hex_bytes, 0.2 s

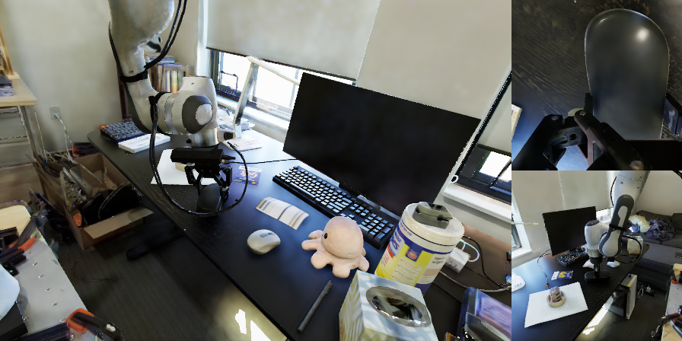R -77 448 678, 17 98 -6, -97 18 18, 67. Camera 491, 6 45 89, 99 -13 0

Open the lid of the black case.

8038177BF9AB805807B1D
